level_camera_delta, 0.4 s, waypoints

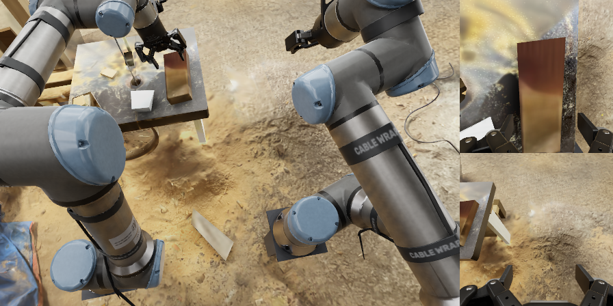R 192 530 510, -10 88 46, 98 1 18, 87. L -197 730 636, 24 97 -8, 96 -22 18, 87. Camera 1455, 0 92 40, 100 0 0

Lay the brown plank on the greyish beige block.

L513560494500500500501
